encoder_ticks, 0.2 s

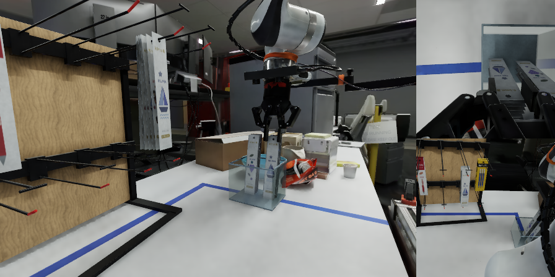R joints -16 -7 -19 -146 11 133 51, 364 -209 183, 1 20 -98, 100 -6 0, 33. Camera 191 398 267, 54 -83 -13, -84 -54 -2
1871,1972,1833,389,2171,3565,2632,33

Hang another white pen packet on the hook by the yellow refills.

1867,1935,1836,399,2149,3521,2653,0
